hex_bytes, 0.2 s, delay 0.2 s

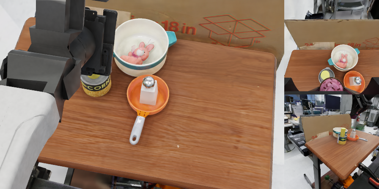R -90 596 387, 13 64 75, 98 0 -18, 47. Camera 798, 0 89 46, 100 0 0

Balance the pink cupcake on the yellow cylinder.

7CB7F386C800800800748
